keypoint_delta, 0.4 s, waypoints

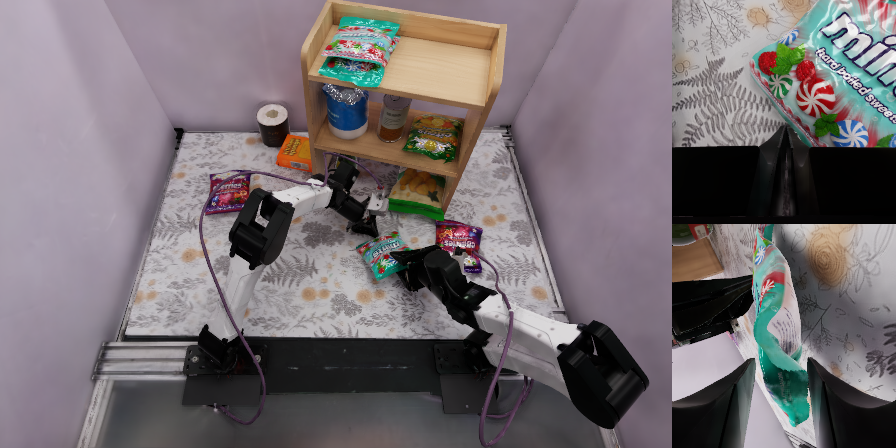R 150 883 411, -31 57 76, 20 82 -53, 41. L 99 930 519, 81 51 -30, -31 -5 -95, 0. Camera 951, -1 86 51, 100 2 0

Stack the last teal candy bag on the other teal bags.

R502491493508505492490440539 L500430508502500502502499502
